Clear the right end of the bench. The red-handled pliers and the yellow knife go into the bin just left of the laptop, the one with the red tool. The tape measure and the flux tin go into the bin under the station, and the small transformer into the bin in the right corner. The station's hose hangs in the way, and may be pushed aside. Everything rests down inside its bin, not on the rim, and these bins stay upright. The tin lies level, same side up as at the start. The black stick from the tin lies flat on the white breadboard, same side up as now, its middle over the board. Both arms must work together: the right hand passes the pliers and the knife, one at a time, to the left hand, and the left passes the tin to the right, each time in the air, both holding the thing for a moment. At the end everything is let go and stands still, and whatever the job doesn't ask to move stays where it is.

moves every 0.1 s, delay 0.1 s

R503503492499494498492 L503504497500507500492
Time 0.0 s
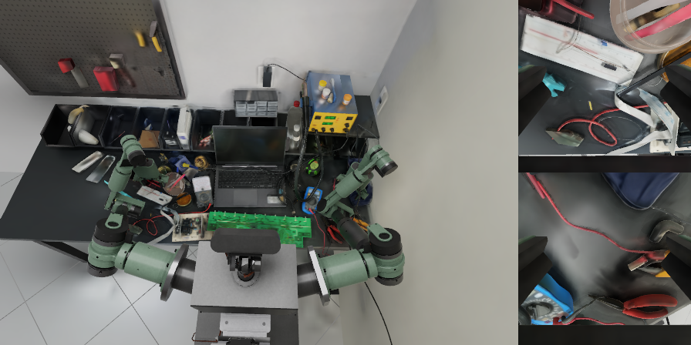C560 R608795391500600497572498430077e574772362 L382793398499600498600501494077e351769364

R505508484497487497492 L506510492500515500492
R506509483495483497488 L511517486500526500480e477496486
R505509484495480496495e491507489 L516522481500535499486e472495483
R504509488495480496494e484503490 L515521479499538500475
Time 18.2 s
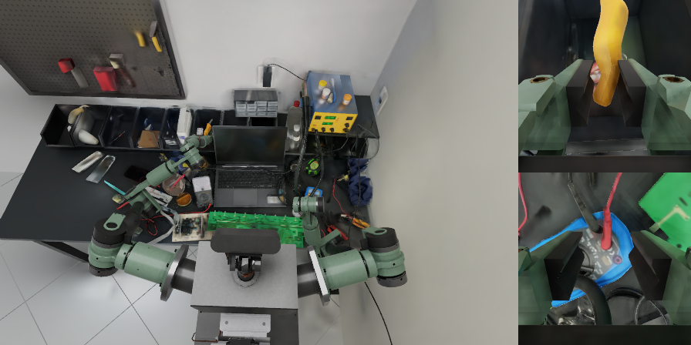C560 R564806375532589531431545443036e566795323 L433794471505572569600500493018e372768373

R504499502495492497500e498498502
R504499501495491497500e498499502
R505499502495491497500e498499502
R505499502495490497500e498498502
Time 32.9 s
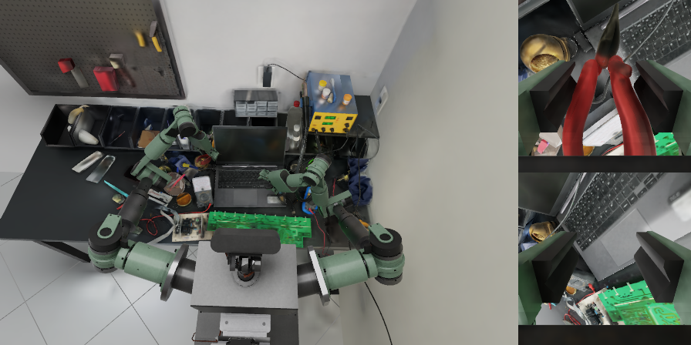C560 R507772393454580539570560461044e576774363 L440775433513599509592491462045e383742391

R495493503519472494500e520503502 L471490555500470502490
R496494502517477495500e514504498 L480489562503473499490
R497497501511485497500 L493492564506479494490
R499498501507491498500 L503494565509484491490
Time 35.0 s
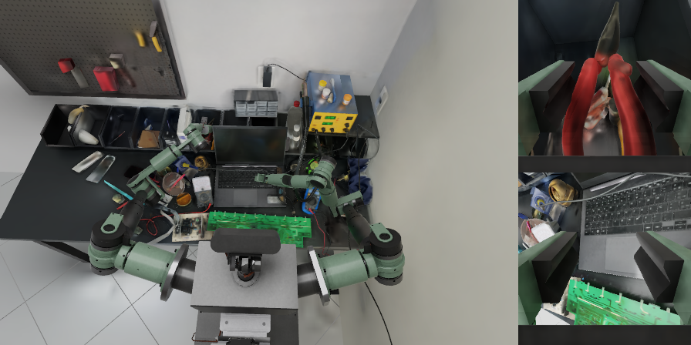C560 R505769394446573541582556509044e586775364 L437797488508576565599500488045e377758382

L501507504
L501509504
L500509504
L500506502
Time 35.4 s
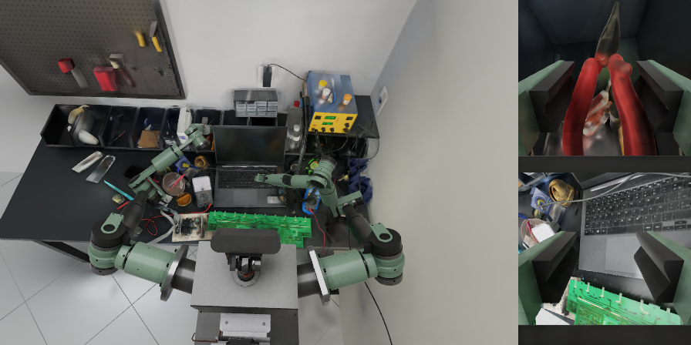C560 R505769394446573541582556509044e586775364 L437799491508575565599500488045e378758382

L501506500
L501508500
L501510500
L500508500
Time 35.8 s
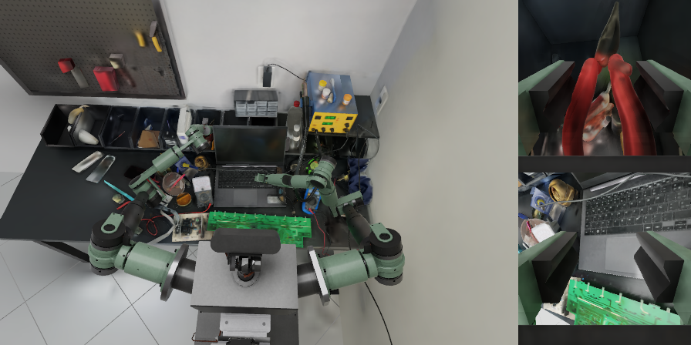C560 R505769394446573541582556509044e586775364 L437801491508575566599500488045e378759381

L500508500
L500509500
L501510499
L501506499
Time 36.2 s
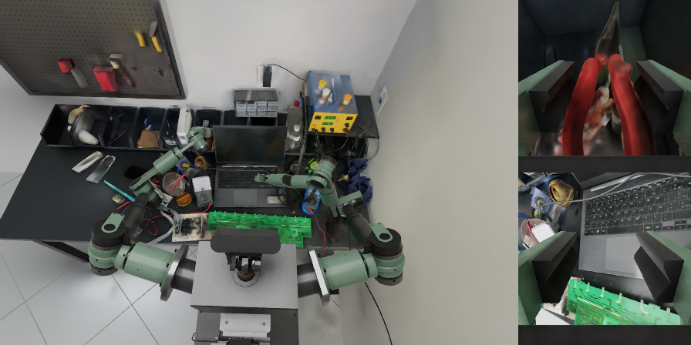C560 R505769394446573541582556509044e586775364 L437806491508575565599500488045e378761380

L500506500
L500508500
L500507500
L500508500
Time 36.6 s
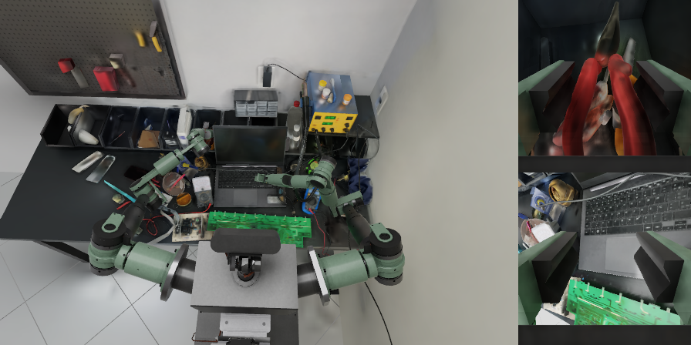C560 R505769394446573541582556509044e586775364 L437809490508575565599500488045e378762380

L500509500
L500508500
L500504500
hold
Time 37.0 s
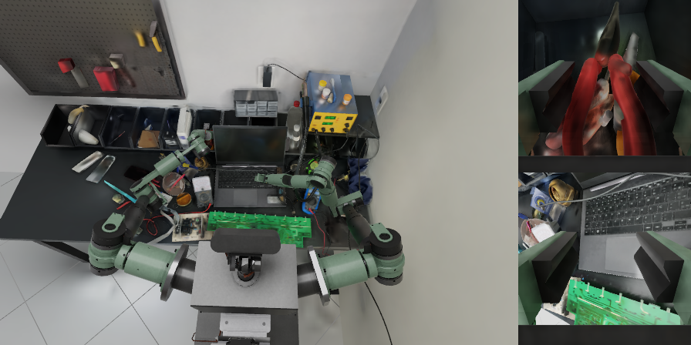C560 R505769394446573541582556509044e586775364 L437811491508575565599500488045e379762379

hold
hold
hold
L500500500500500500514
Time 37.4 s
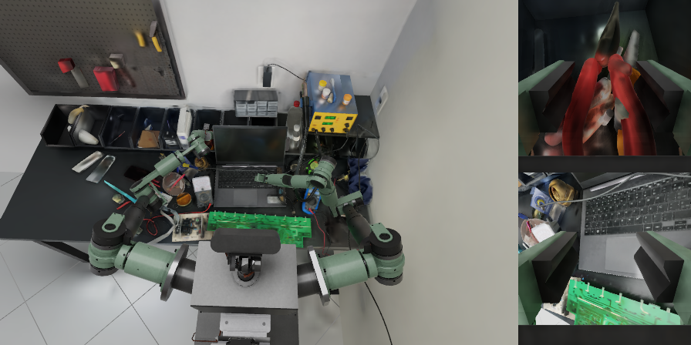C560 R505769394446573541582556509044e586775364 L437812491508575565599500488045e379763379

L500500500500500500506
L501500500500500500506
hold
hold
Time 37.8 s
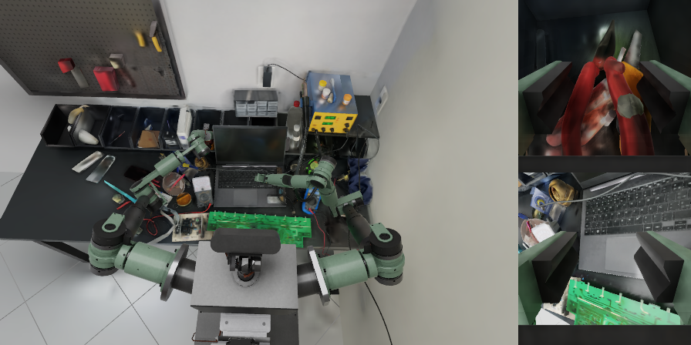C560 R505769394446573541582556509044e586775364 L436812491508575565599500488049e379763379

hold
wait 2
L500489499
L500478498
L499468496500500499496
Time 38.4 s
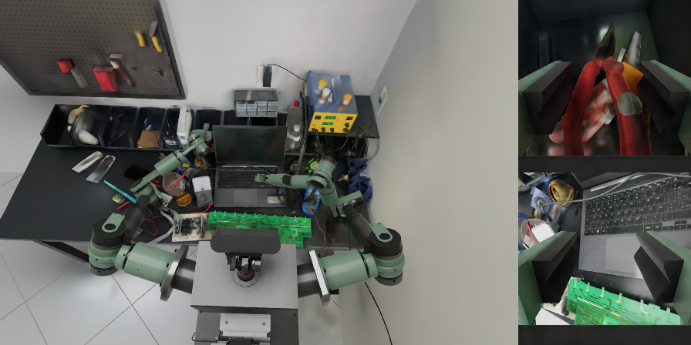C560 R505769394446573541582556509044e586775364 L436808490507575565599502487049e378761380

L498461494
L495458488500500500481
L494457483500500501483
L490466472499502504487
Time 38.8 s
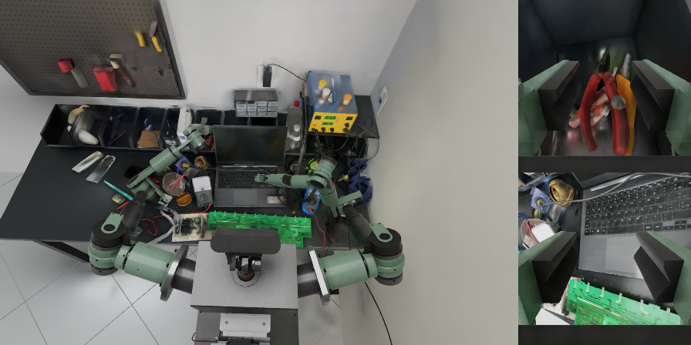C560 R505769394446573541582556509044e586775364 L436791485508575565599501487026e375757382

L487472463497504506500
L489476460495508509500
L493477461495511512500
L504474472496513514517
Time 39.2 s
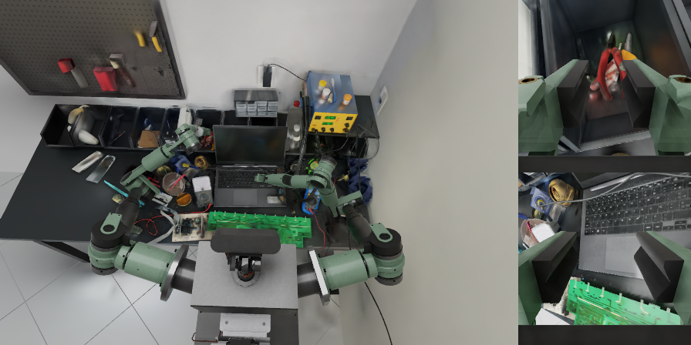C560 R505769394446573541582556509044e586775364 L431779468505580560596512475025e372751385

L512473484496514515517
L511478487496515515522
L509484485496516514513
L500496468492523516517
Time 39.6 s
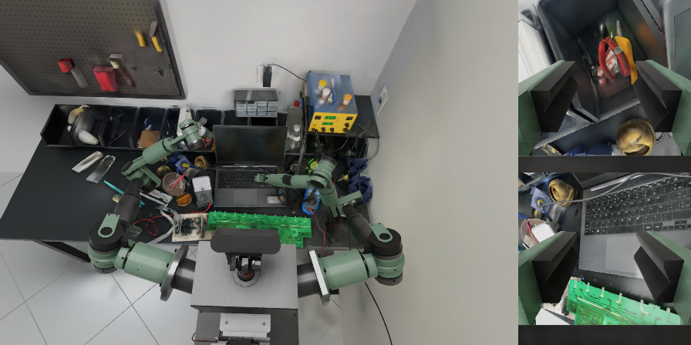C560 R505769394446573541582556509044e586775364 L435770462500583555583531453049e374742390

L492504453488530518512
L483513445486530516511
L480518442485529514506
L479521442486528511507
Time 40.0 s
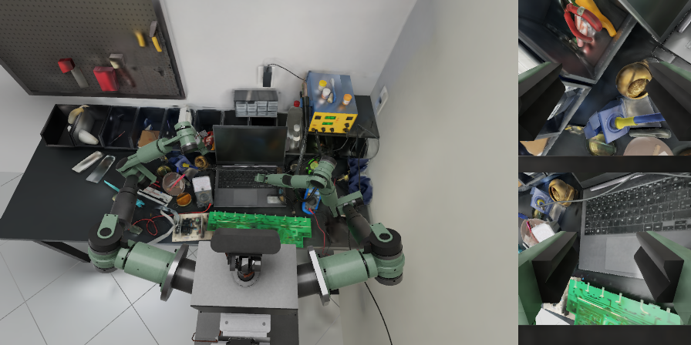C560 R505769394446573541582556509044e586775364 L430775439499592538543535417062e368739389

L478523444487527509505
L476524443486528507507
L476524442486528506505
L476524443487527504506
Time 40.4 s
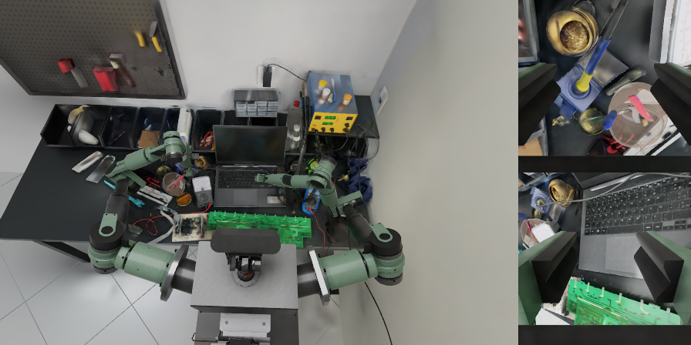C560 R505769394446573541582556509044e586775364 L420785415500598519499519402068e357743384

L477524443487528503505
L480525452489523502505e479519479
L484526461491518501500e483521479
L492532477494510500500
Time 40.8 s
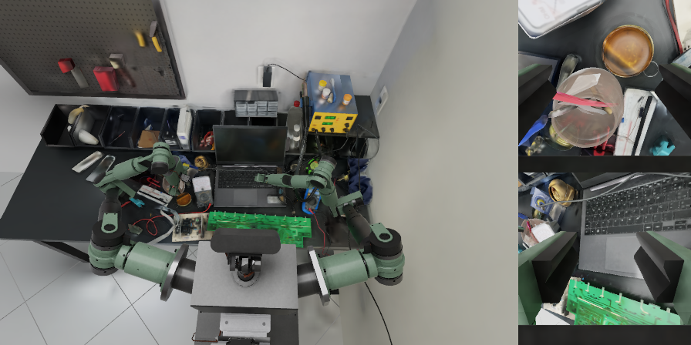C560 R505769394446573541582556509044e586775364 L412796394500600503463503407072e348750377

L496537490497504500500
L499539496
L500538498
L501527499
